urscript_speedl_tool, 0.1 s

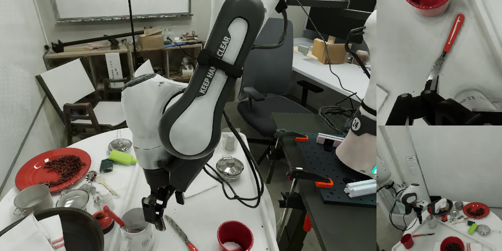R -40 495 383, 15 98 -14, -47 -5 -88, 83. Camera 638, 0 52 85, 100 0 0

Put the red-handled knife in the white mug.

speedl(in_tool([0.060, -0.056, 0.067, -0.04, 0.22, 0.65]), a=5)
rq_move(0)
